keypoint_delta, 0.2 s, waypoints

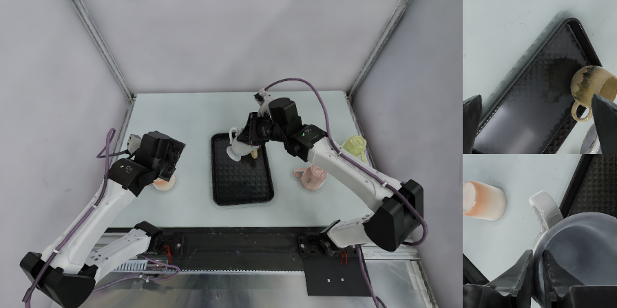R 20 611 428, -70 49 52, 71 53 45, 8. L -202 653 381, -6 70 72, 45 -62 64, 86. Camera 854, -2 86 51, 100 2 0

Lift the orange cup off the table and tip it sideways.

R491503492540548503530524502 L491527511412549470413484417
